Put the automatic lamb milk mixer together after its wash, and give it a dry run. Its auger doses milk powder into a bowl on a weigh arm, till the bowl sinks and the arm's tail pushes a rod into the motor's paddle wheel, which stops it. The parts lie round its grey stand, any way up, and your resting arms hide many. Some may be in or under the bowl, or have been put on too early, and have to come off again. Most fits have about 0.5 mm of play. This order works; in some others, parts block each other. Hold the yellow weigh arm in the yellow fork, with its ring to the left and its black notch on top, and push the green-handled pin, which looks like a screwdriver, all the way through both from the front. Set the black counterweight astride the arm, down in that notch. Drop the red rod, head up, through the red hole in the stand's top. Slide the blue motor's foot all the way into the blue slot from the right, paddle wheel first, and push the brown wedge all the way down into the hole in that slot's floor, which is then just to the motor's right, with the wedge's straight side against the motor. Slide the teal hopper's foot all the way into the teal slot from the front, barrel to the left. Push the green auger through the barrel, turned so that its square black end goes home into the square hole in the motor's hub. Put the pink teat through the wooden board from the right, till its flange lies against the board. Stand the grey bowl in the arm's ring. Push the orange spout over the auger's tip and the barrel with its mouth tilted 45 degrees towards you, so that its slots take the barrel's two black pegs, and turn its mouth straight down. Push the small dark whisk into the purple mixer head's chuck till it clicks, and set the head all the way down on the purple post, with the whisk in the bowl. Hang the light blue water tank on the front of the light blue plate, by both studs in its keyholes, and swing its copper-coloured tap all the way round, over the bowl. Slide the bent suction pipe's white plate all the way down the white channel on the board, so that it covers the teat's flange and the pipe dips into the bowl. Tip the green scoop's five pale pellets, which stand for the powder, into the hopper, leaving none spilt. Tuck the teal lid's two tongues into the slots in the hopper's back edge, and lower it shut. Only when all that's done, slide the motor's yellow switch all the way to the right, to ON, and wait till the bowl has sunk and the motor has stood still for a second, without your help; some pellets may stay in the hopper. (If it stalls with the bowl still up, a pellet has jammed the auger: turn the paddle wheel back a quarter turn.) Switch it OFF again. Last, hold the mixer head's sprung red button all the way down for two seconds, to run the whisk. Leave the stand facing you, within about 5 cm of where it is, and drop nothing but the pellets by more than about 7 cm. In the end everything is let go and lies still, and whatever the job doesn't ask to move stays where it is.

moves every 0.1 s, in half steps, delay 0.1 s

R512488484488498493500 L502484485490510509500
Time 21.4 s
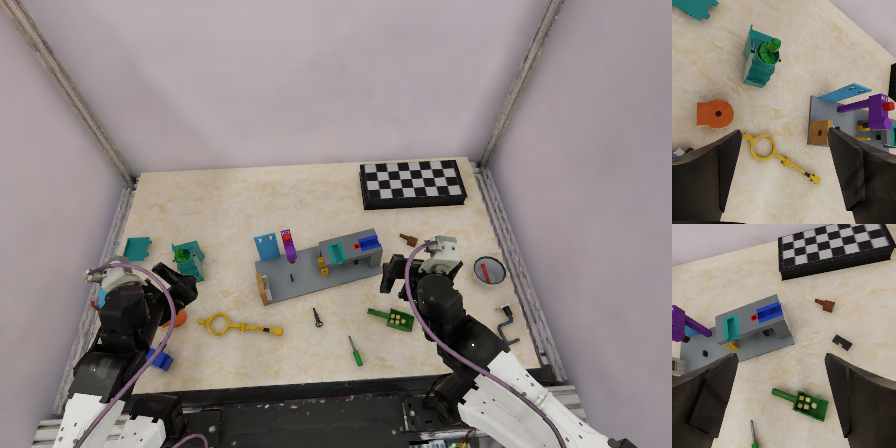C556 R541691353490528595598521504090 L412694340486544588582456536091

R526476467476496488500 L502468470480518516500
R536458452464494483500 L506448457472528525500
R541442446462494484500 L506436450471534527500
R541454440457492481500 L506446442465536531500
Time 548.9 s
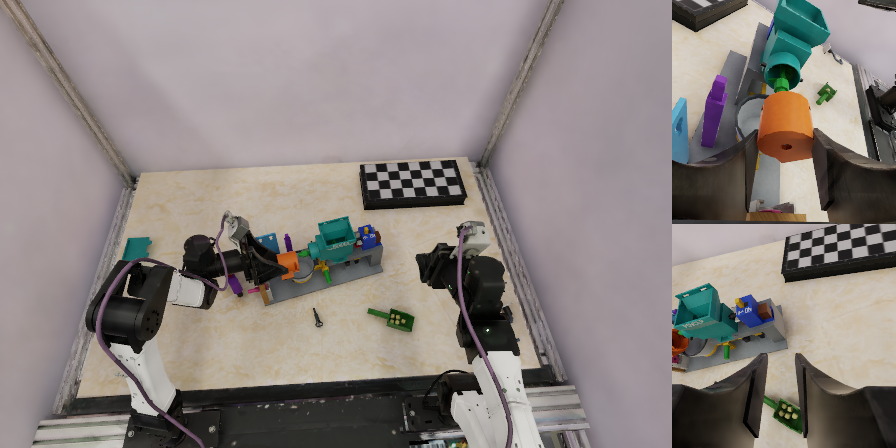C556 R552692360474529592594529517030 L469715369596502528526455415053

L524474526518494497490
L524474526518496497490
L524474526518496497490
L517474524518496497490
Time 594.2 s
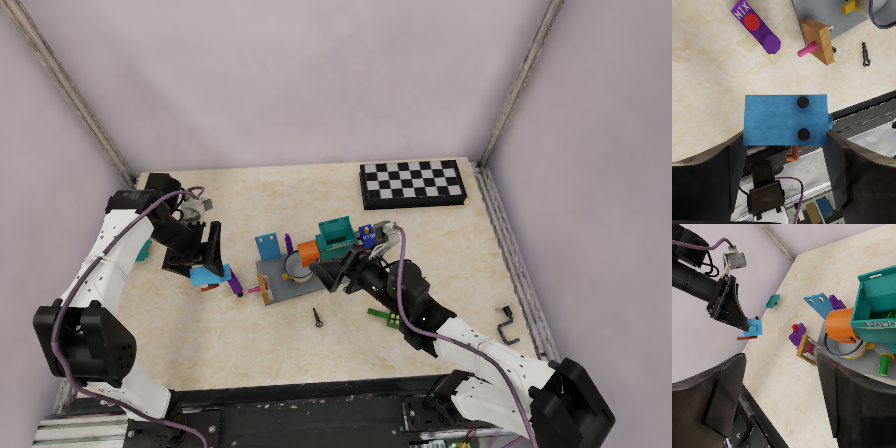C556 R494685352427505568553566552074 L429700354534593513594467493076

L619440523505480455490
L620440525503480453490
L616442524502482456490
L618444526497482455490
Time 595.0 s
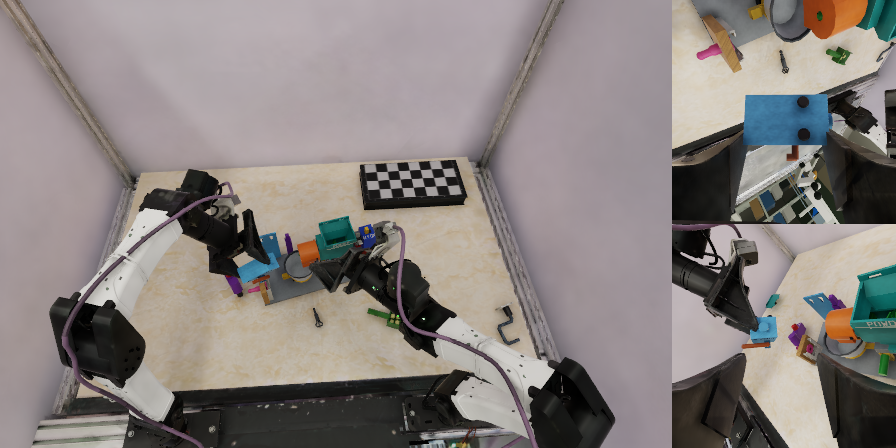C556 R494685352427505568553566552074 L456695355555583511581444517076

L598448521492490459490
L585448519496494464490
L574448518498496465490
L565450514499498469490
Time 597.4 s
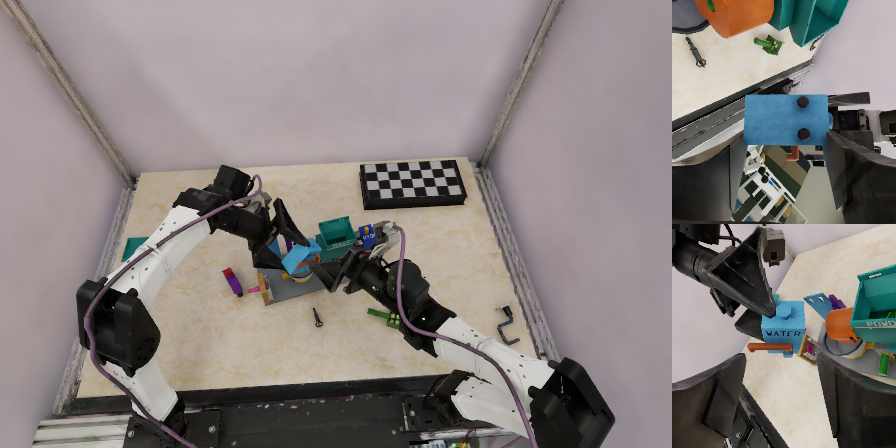C556 R494685352427505568553566552074 L479688358576565505560427534076

L497496497
hold
L498506501
L498508501
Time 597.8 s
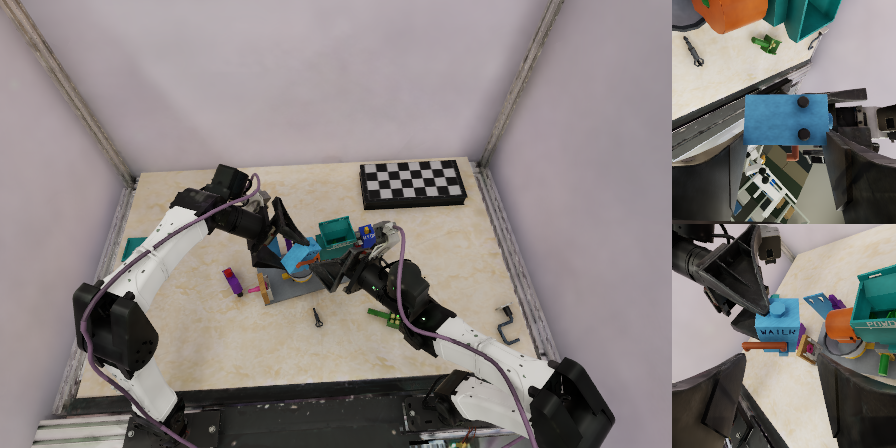C556 R494685352427505568553566552074 L479686358576564506559426533076

L498506501
L498508501
L498506501
L498506501
L498506501
L498506501
L498506501
L498506501
R493494510 L498506501
R485492519499500498500 L498506501
R478490525 L498506501
R478490525 L498506501
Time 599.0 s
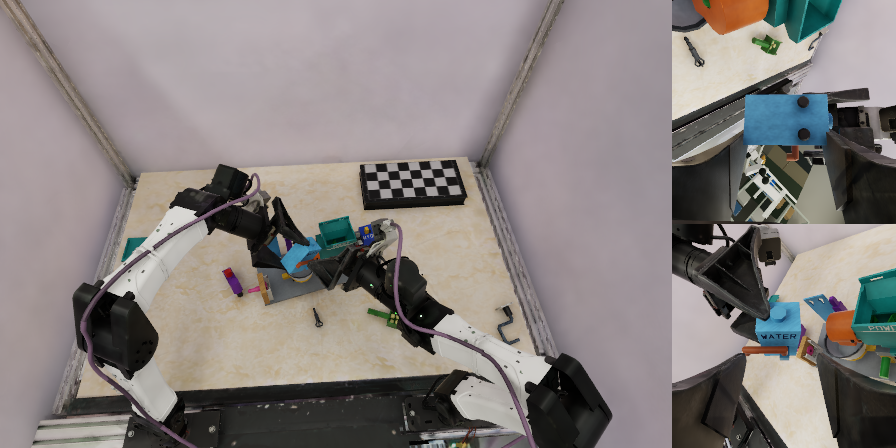C556 R493685353427506568554566552074 L479687358576564507559427533076

R481496520 L500504500
R482498516 L500504500
R486496510 L499504498
R489490512 L499504498
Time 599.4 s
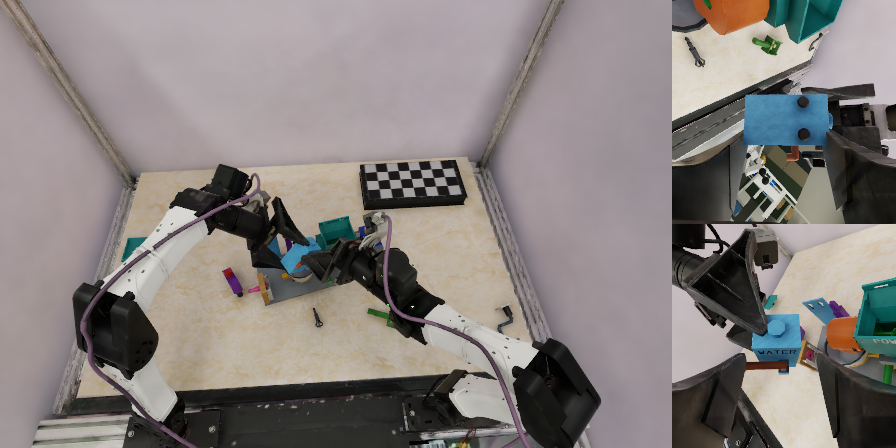C556 R490686357427508568555566551074 L479687358576565507560427533076

R489486512507500502500
R487484512507500502500
R487486512507500502500
R487488512
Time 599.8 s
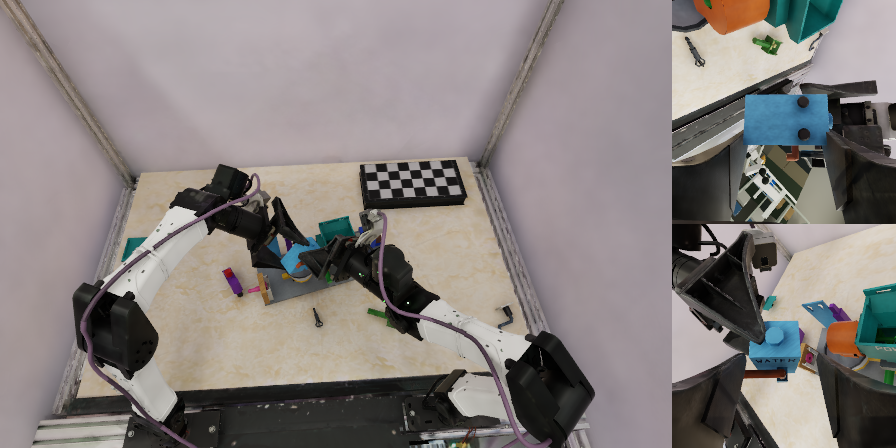C556 R488686358427508568555566551074 L479687358576565507560427533076

R490488509
R493488504
R496486501
R498486501
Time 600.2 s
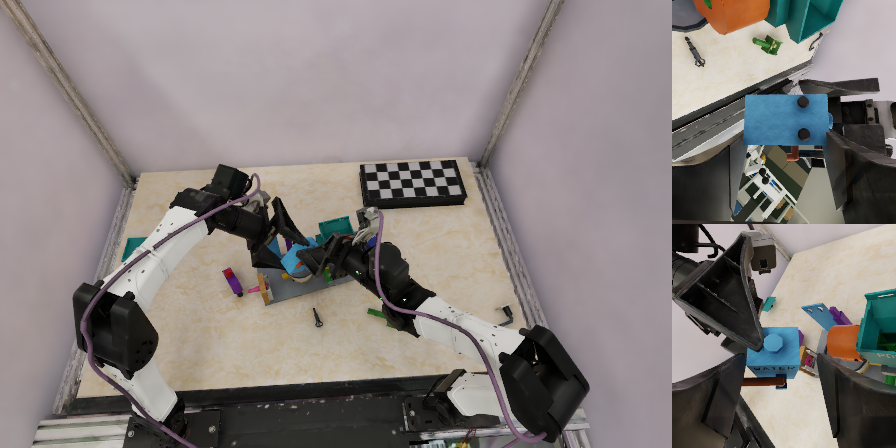C556 R487686360427508568555566551074 L478687358576565506560427533076

R498486501
R498486501
R498488499
R498490499
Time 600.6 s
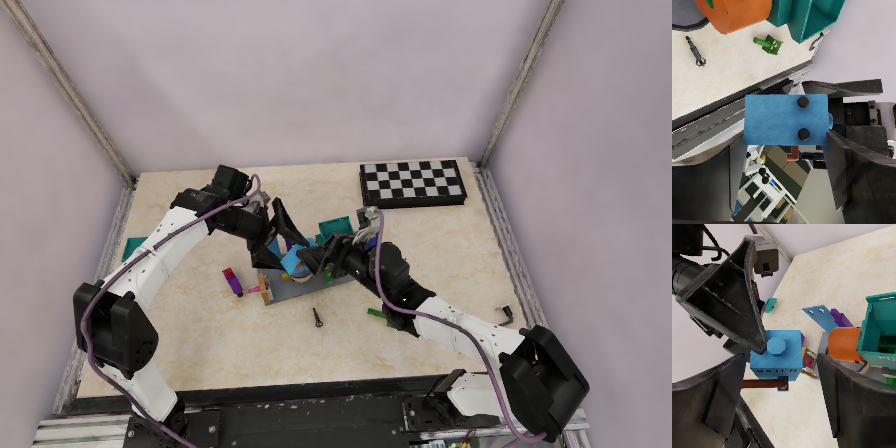C556 R487685360427507568555565552074 L478687358576565506560427533076

R499494498
hold
hold
hold
R500500500500502500460
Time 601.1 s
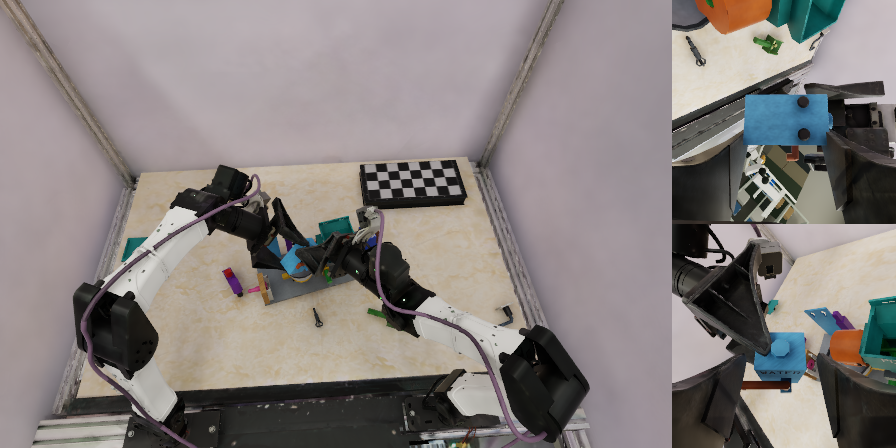C556 R487684360427506568554565553074 L478687358576565506560427533076

R500500500500500500460
R500500500500500500460
R500500500500500500460
R500498500500500500460
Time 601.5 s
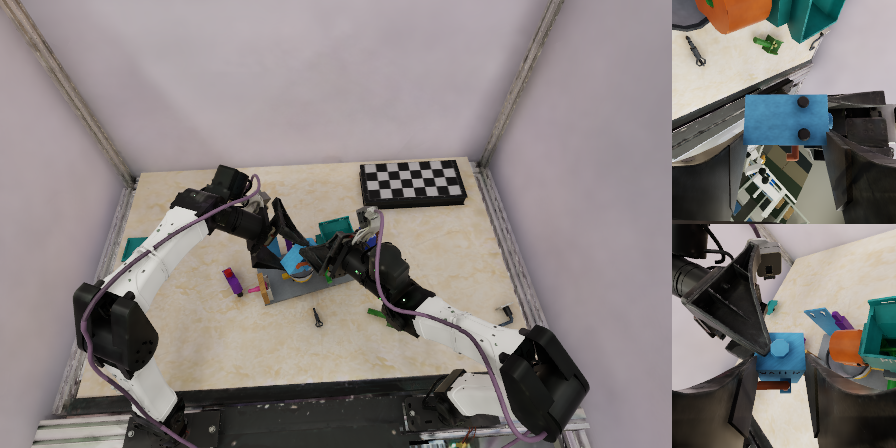C556 R487684360427506568555565552046 L478687358576565506560427533076

R500498500500500500460
hold
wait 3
L499502502500500500516
L499504502498498501516
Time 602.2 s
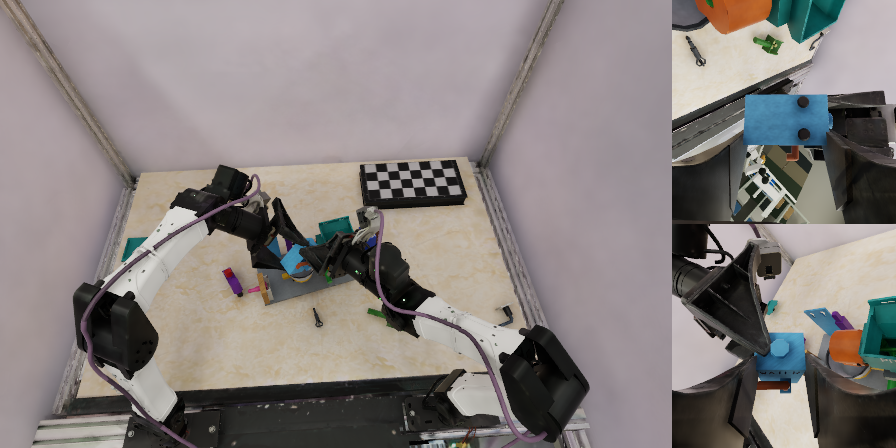C556 R487684360427506568555565552046 L478687358576565506560427533076

L499504502498498501515
L499504502
L492500502
L487494504
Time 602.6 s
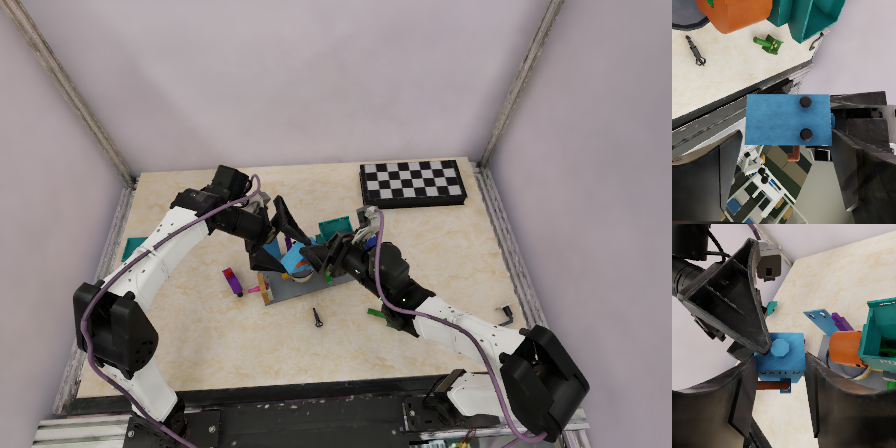C556 R487684360428506569555565552046 L478687358576565506560427534090

L480488502
L477482499
R499504498 L465468502
R501504498 L459456502506502498500
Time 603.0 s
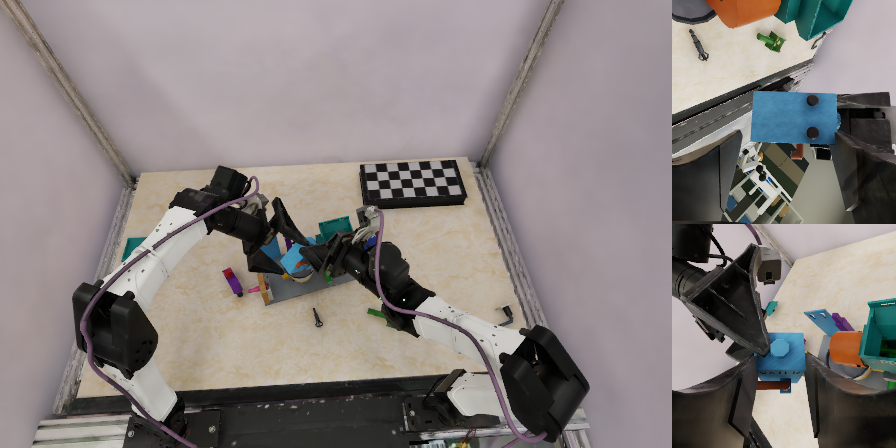C556 R487684360427506568555565553046 L477687357575566505560429537090

L466458504508502498500
L477466500508504498500
L492476494505506496500
L497476497507506496500
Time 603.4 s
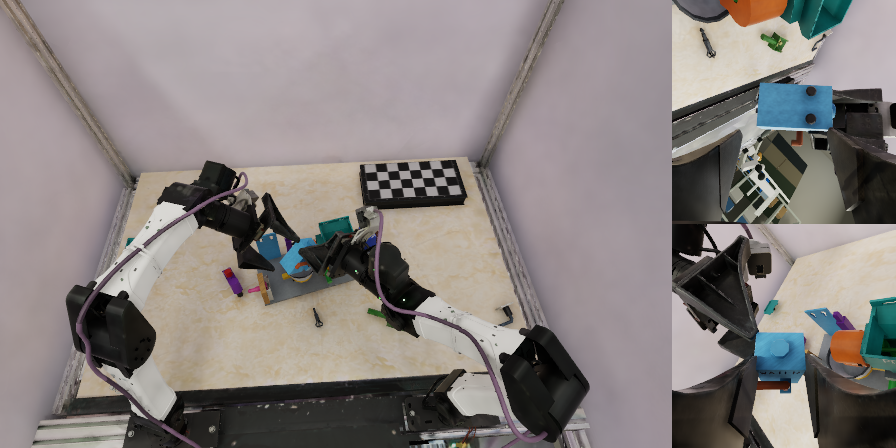C556 R487684360427506568555565553046 L472685358574567505560430538090

L498474501509504495500
L499474502509504495500
L501476502509504495500
R500504500 L500484500505502496500
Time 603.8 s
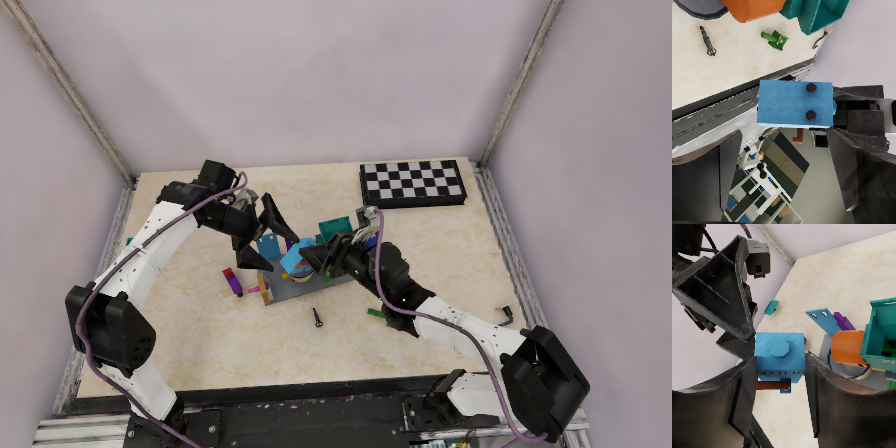C556 R487684360427506568555565553046 L472684357574567505561429536090

R500504500 L498492501
R500504500 L498496499
R500504500
R500504500
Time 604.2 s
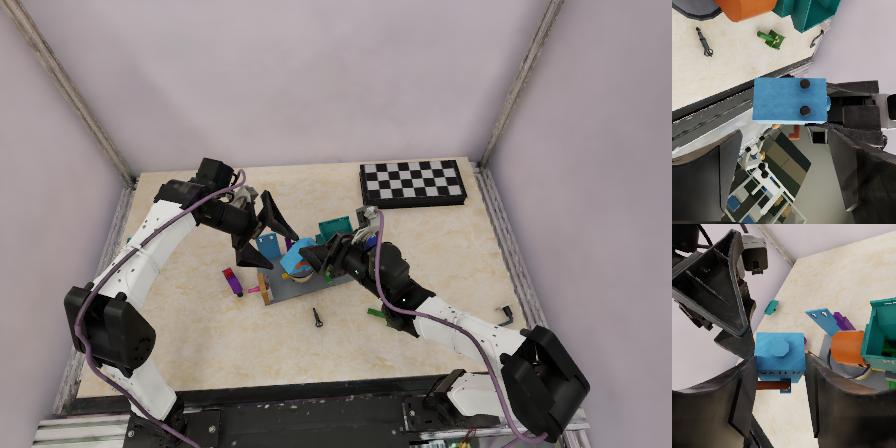C556 R487684360427506568555565553046 L472682358575566506560428535090

R500504500
R502504501
R500504500
R500504500
hold
hold
hold
R499504498
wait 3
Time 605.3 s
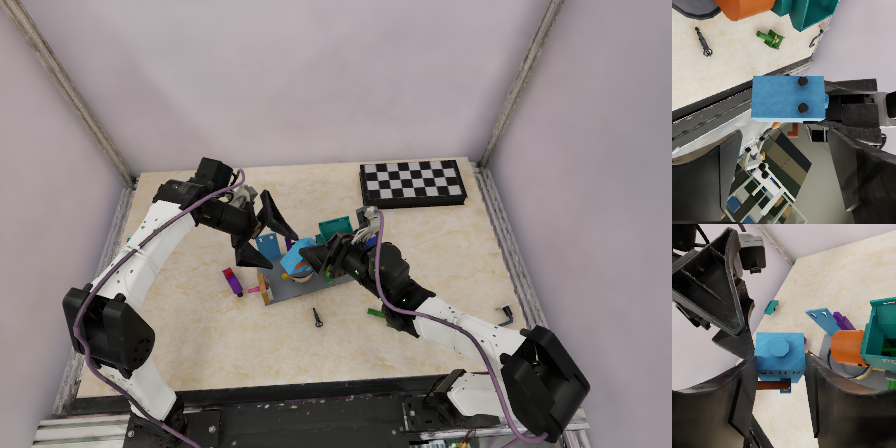C556 R487684360427506568555565553046 L472682357575565506560428534090

hold
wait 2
L481506499512494507500
L460510497526488511500
L439514499539482518500
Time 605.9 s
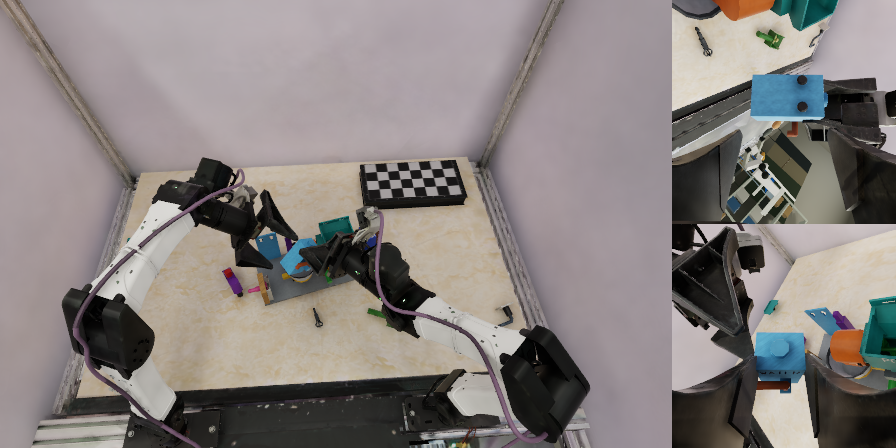C556 R487684360427506568555565553046 L471682357575566507560427534090

L427514507546478522500
R476510511502508487490 L425516520551478525500
R452520522507514475490 L426526526552478527500
R427526534512520461490 L427532528550478527500
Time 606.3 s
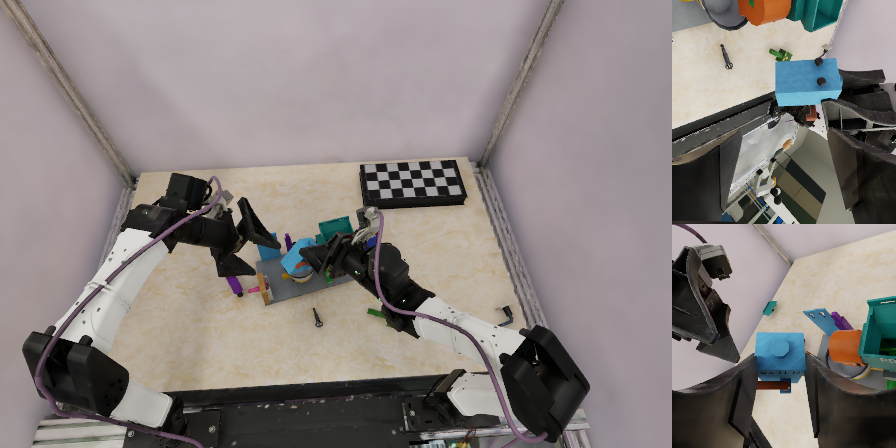C556 R486685360428507570557564552046 L462681352569567526562426526090

R415522544514522456490 L427532530550478529500
R443508542515522464490 L443524533540484524500
R450506544514524463490 L443520533542484523500
R448512544515526458490 L439520534542482523500
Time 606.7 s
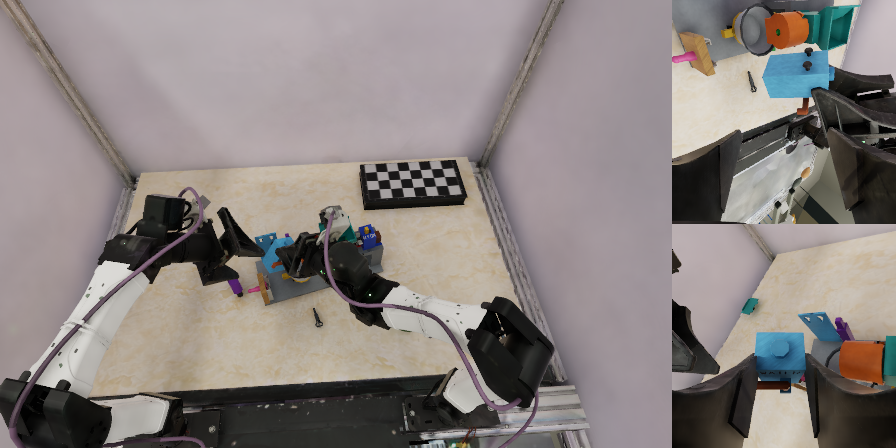C556 R474689364435515575569551550046 L453683352560566545567428517090

R452508537513520465490 L446524528535484521500
R447520532513520459490 L441516528538482522500
R453530532512524455490 L436512531545480524500
R451530537513526452490 L425518528548478528500
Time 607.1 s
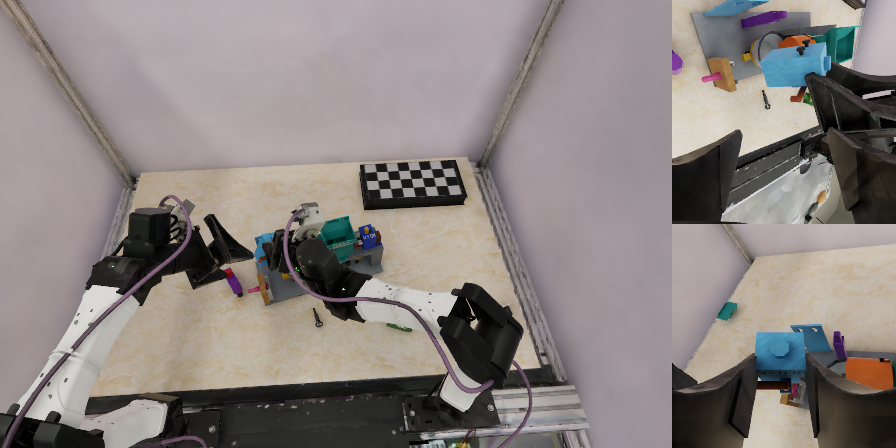C556 R466691369445519581581537546046 L446684351552562558571430511090

R453536531513524450490 L418518526550476529500
R476546524513524450490 L417508529555476530500
R490548522511524453490 L417508531555474530500
R501546516511522459490 L417508529553474530500
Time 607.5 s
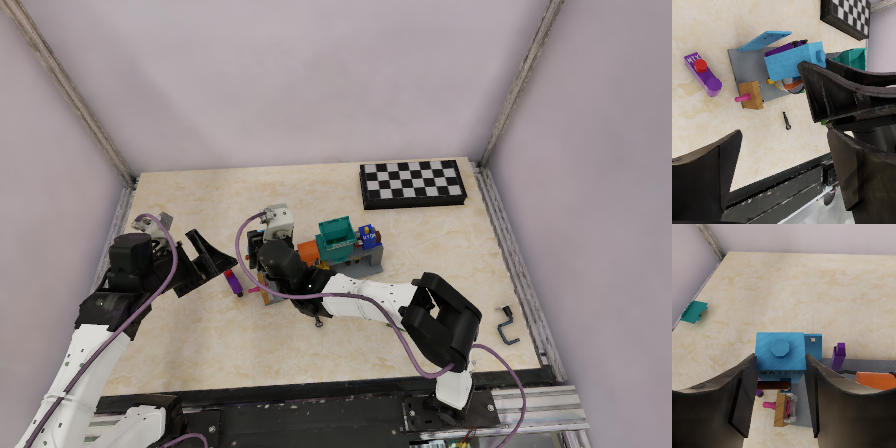C556 R458697373457524587590518539046 L436687350540553575576435504090

R504542513510518462490 L417504529553474530500
R509534510509514472490 L415500529553474530500
R507524510505510482490 L414498527553474530500
R507516508505506488490 L437494527540480524500
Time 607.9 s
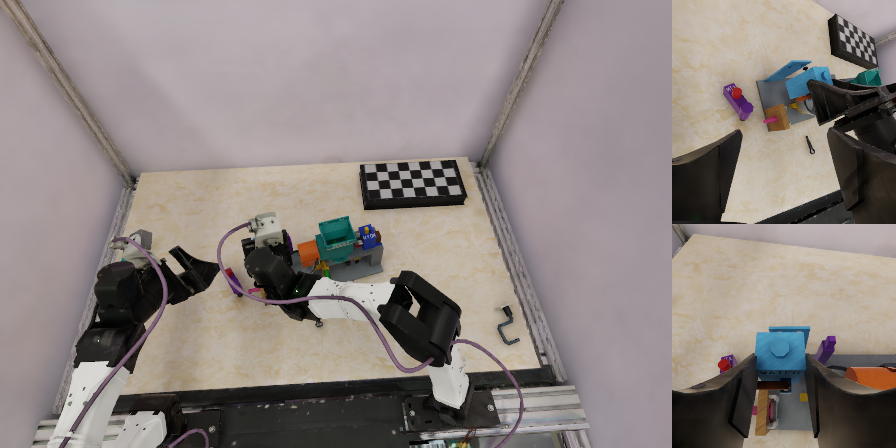C556 R459705375468526591595503532046 L426690349526538589582443500090

R502516508504504493490 L458488527528488519500
R502522506502502493490 L477484528518494513500
R504530505500502494490 L481492527511494509500
R507538502500502492490 L483500522506494507500
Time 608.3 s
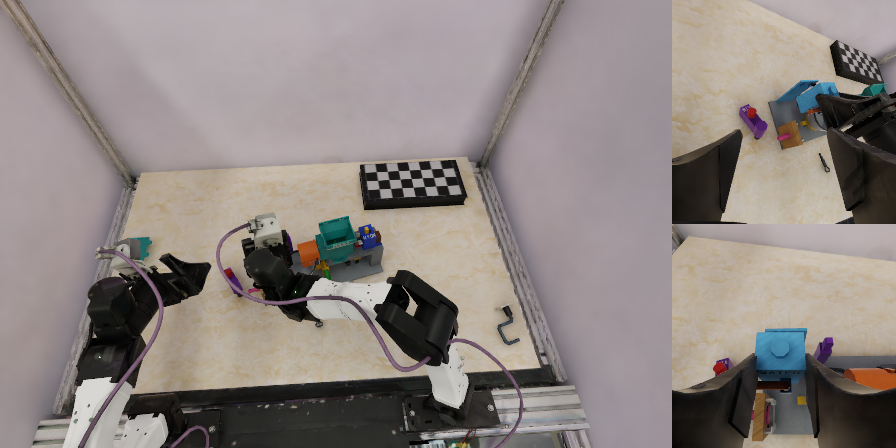C556 R459705375469524592595502531046 L421687350521527594586449496090

R509540502500502492490 L485506519504494507500
R509540504500500492490 L486506517504494505500
R508538506500500492490 L488504510503494503500
R507538508500500492490 L492500507
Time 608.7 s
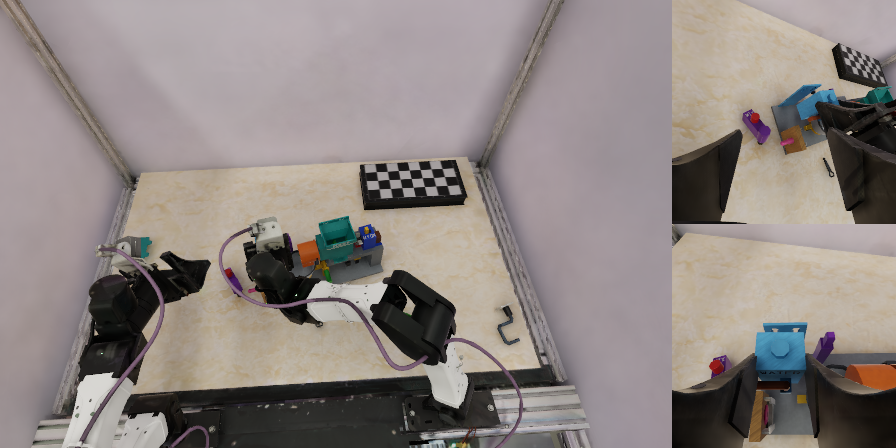C556 R459708375469524592595502531046 L420688352519526595587451496090

R502536508500500492490 L495496504
R504536507500500492490 L498498501
R504528513499500490490
R503522518499500490490 L501504498
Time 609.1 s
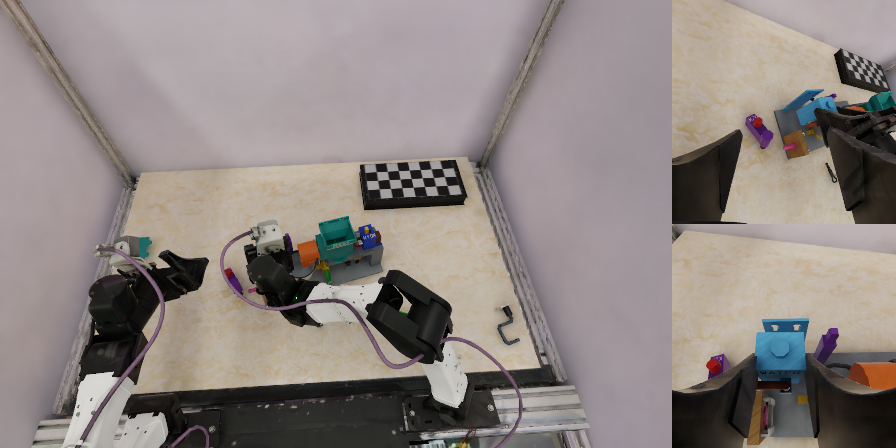C556 R459711375469524592595502531046 L419687353517524595587451497090

R500516523498500492490 L501504498
R496510522498500492490 L501504498
R492504517498498494490 L501504498
R489500512
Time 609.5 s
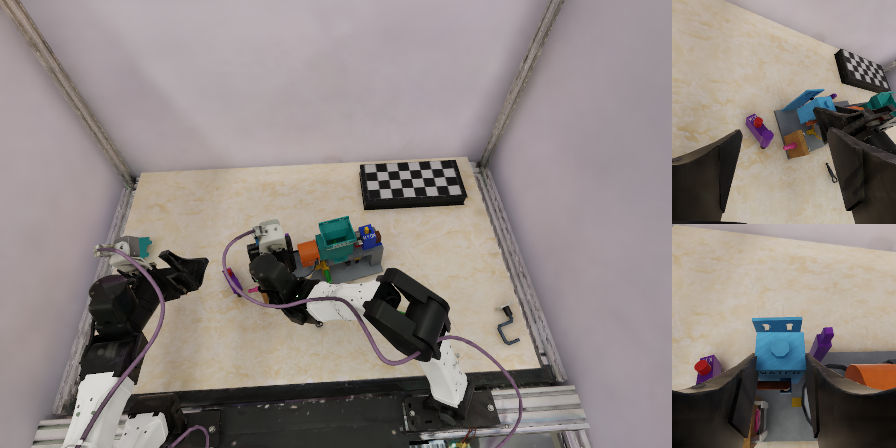C556 R461713377471525593596500529046 L419688353517524595587451497090

R490498507499496496490
R490498507499496496490
R490498507499496496490
R490498507499496496490
R492500507498498494490
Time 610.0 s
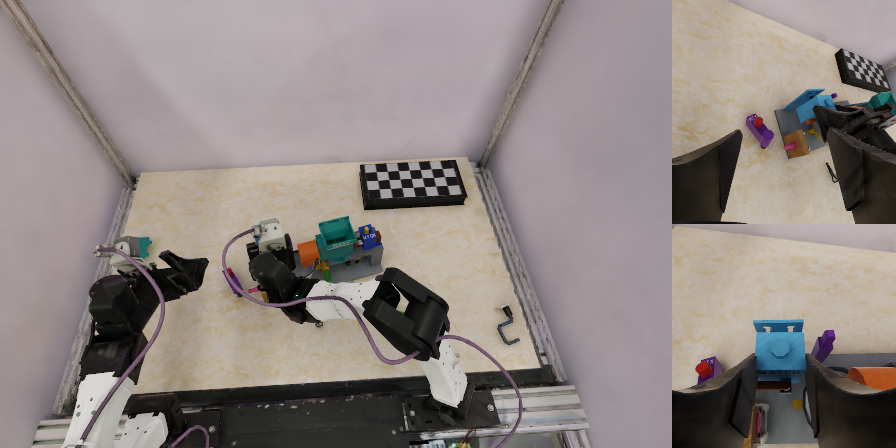C556 R460713378471525592595501530046 L419688352517525595587451497090

R497506503498498494490
R500510500498498494490
R501510498
R502506499
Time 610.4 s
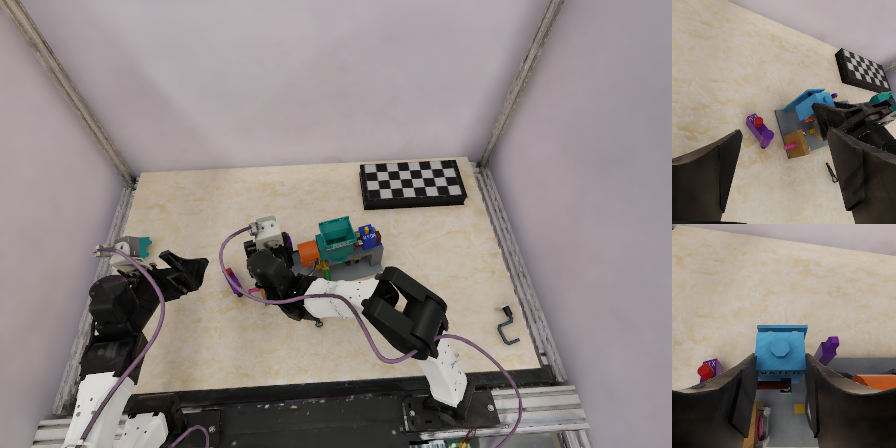C556 R459712379470525592595499531046 L419688352517525595587451497090

R502504499
hold
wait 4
R502500501502502499490
hold
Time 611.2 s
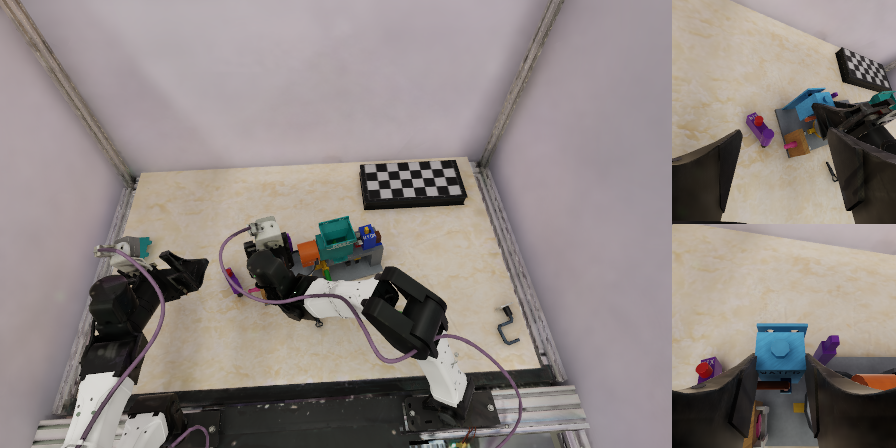C556 R459713379470526592595498532046 L419688352517525595587451497090

R503500503
R501500504
R501500504
R501498504
R501496504
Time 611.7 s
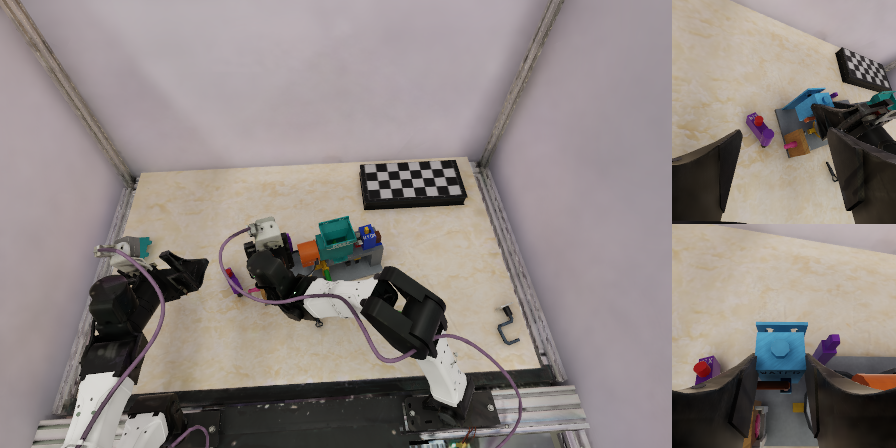C556 R459714379470526592595498532046 L419688352517525595587451497090

R501494504
R501492504
R501492502
R501494502
R501494502
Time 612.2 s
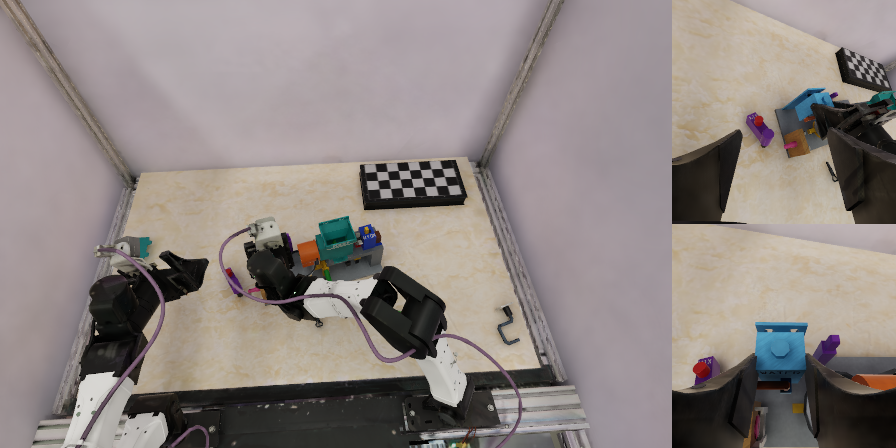C556 R459714379470526592595498532046 L419688352517525595587451497090

R502496501
hold
hold
hold
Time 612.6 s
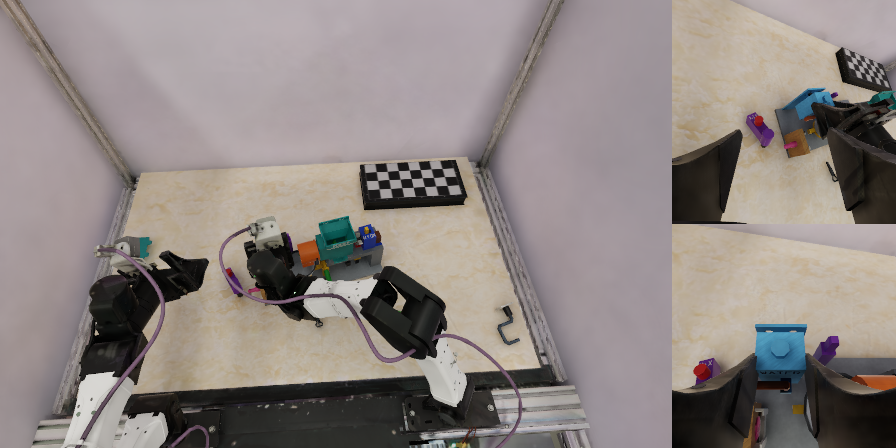C556 R459713379470525592595498531046 L419688352517525595587451497090

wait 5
R500500500
R498500501
hold
R499500502
hold
R499500504
R497500505
R497500503
R495500504
R495502504
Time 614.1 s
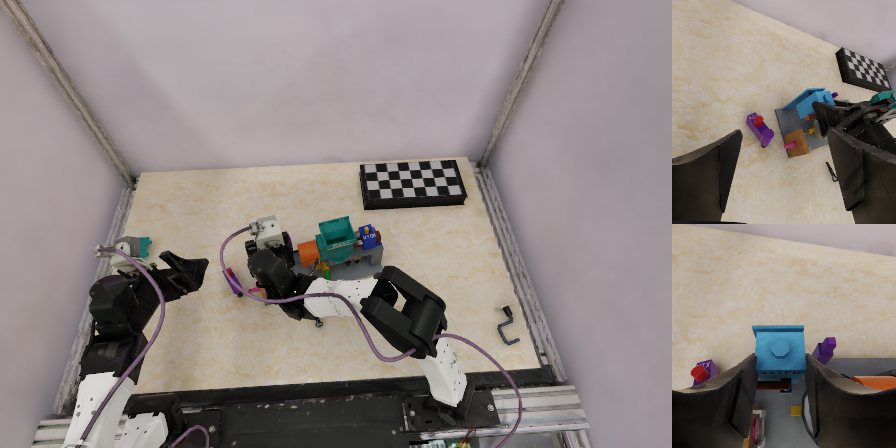C556 R460713380471525592595498530046 L419688352517525595587451497090

R493502504
R493502504
R493500504
R492498507
R492496507
R492496507
R500500500500500500490
hold
R501500498
hold
R498500494
R497498490
R495496491500498500490
R495496491
R496494495
R496492495501498502490
R496492495
R496492495
R496492495
R496492495
R497494497
R498494501
R499494502
R497494505
R498494507
R496494507
R494496508
R492496507
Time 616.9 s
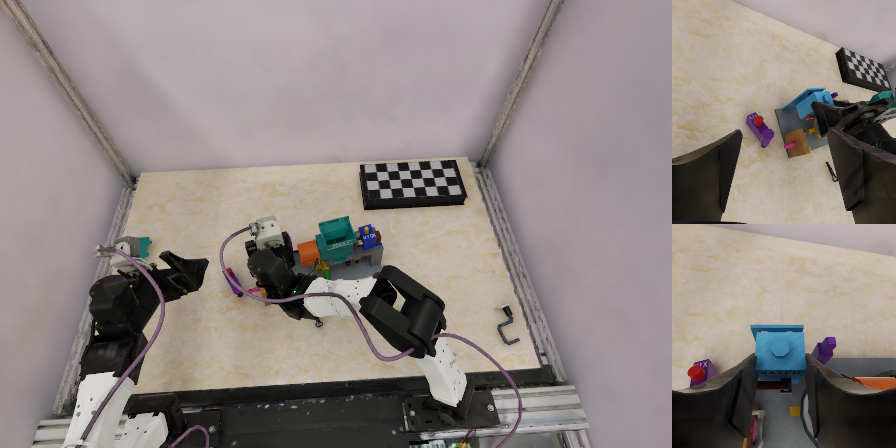C556 R460714380471526592595497530046 L419688352517525595587451497090

R492496507
R492496507
R491496505
R491496505
R492496507
R492496507
R493496506
R493496506
R493496506
R494494500
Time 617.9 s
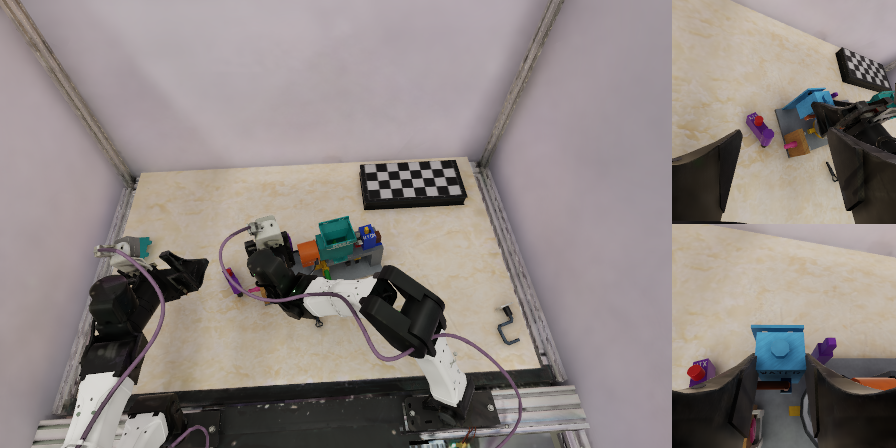C556 R460714380471526592595496531046 L419688352517525595587451497090

R494494493
R494494493
R497494488
R498492486
R499492488
R501494489
R501492489
R501492489
R501494489
R501492489
R501494489
R501494489
R504498491
R507500494
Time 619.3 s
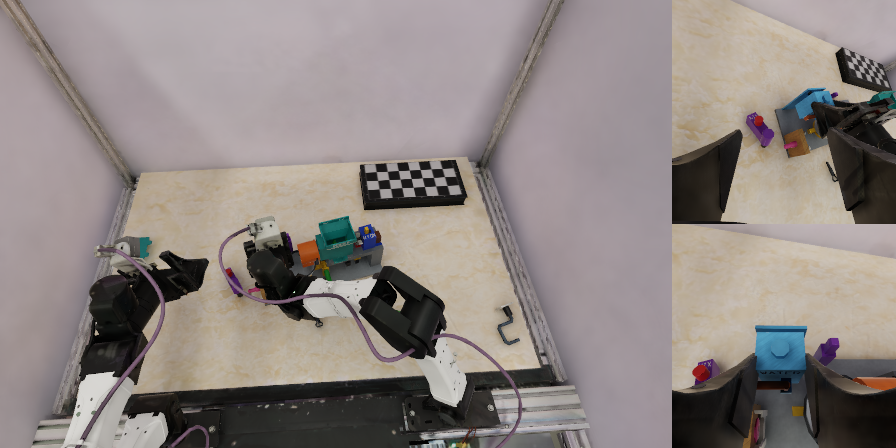C556 R459713379470525592595497531046 L419688352517525595587451497090

R506498498
R506500500
R504502501
R504504501
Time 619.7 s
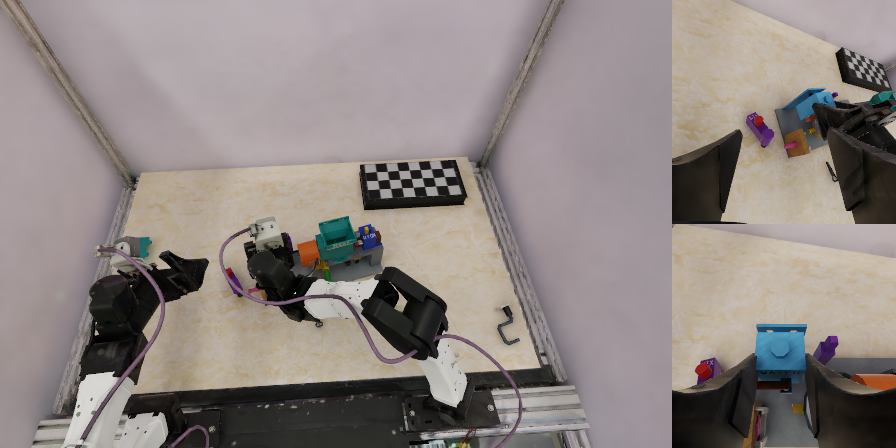C556 R459712379470525592595498531046 L419688352517525595587451497090

R504504501
R502504501
R502504501
R502504501
R502504501
R502504501
R502504501
R502504501
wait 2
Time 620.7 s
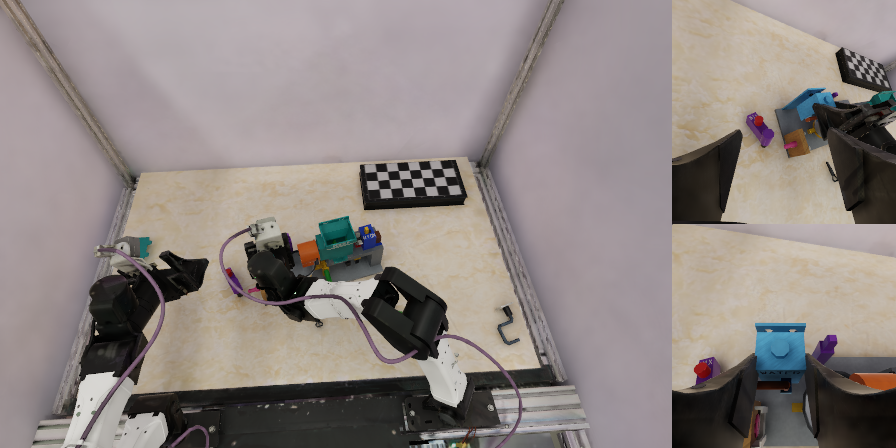C556 R459713378470525592595498531046 L419688352517525595587451497090

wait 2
R501502504501500498490
R502502506
R502502508
R501502510
R498502509
R498502507
R497502505
R497502505
R497502505
R497502505
R497502505
R497502505
R495502506
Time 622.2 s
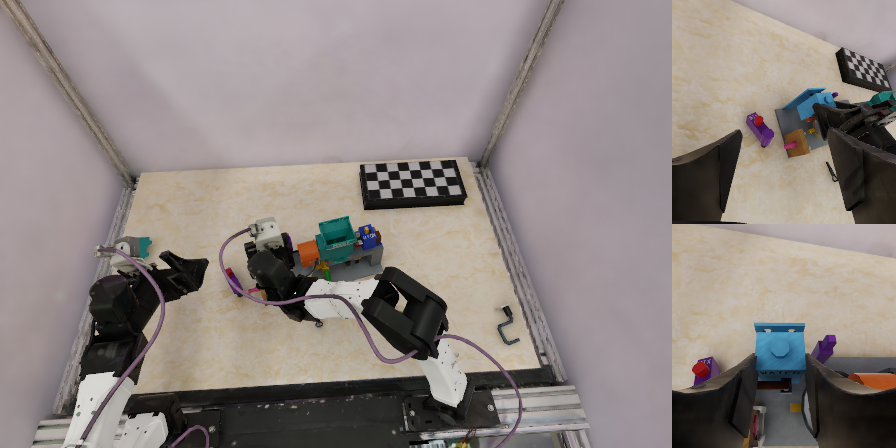C556 R460713379471525592595497531046 L419688352517525595587451497090

R495502504
R494502502
R492502500
R492502500
R494502500
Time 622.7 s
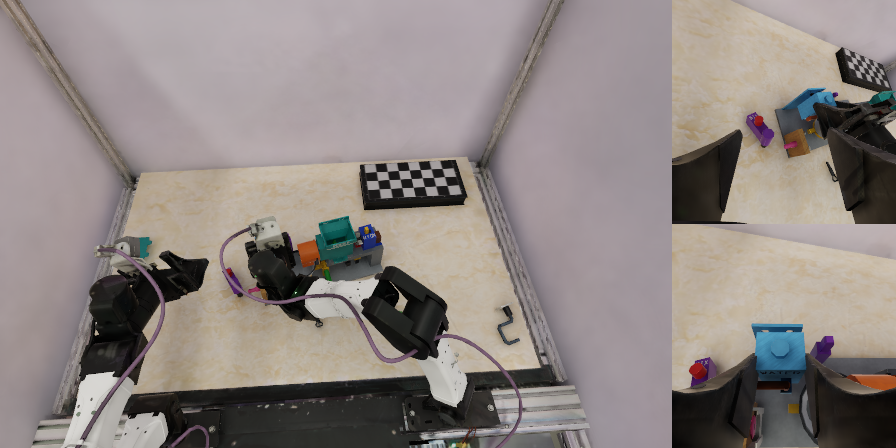C556 R460713379471525592595496531046 L419688352517525595587451497090

R494498500
R496494501
R496494501
R498496501
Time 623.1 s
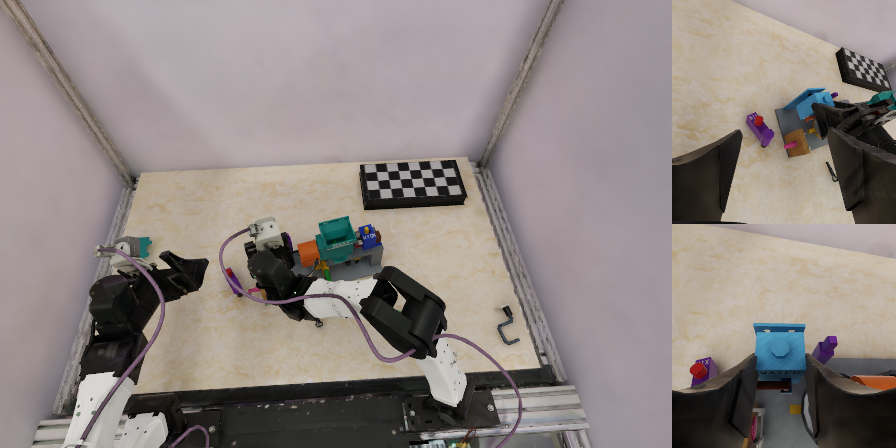C556 R459713379470525592595496531046 L419688352517525595587451497090

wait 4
R501502502
hold
hold
R499502502
R499502504
R499502504
R499502504
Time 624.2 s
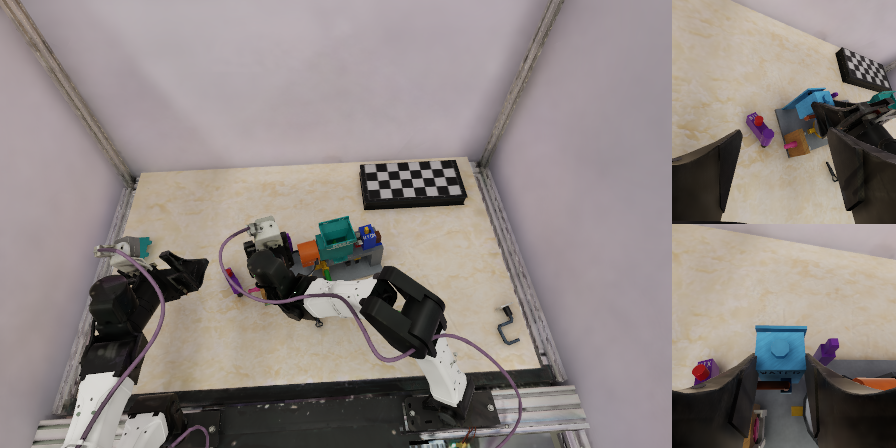C556 R459713380470525592595497532046 L419688352517525595587451497090

hold
R499500502
R499500502
hold
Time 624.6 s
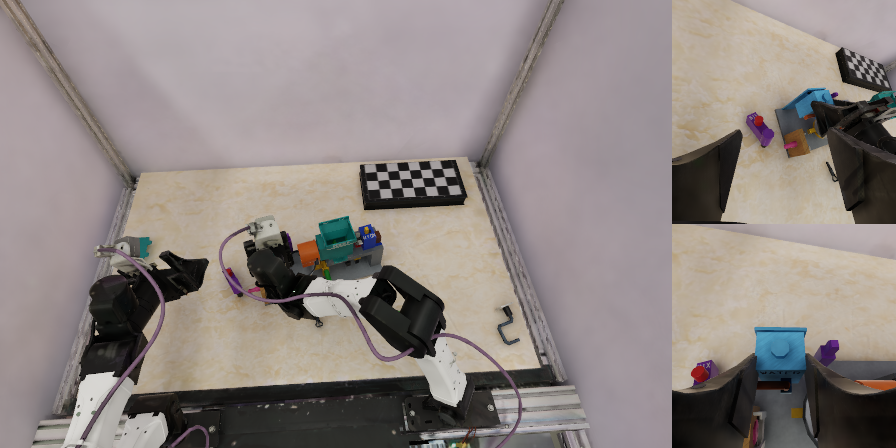C556 R459713380470525592595497532046 L419688352517525595587451497090

R499502504
R499502504
R499502504
hold
hold
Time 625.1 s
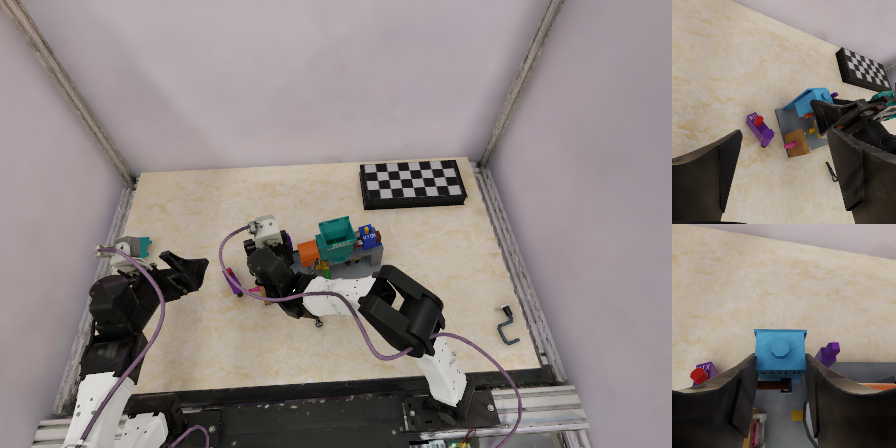C556 R459713381470525592595497531046 L419688352517525595587451497090

R501502502
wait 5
R500502500
R501504502
R501504502
R501506502
R501506502
R501508502
R501508502
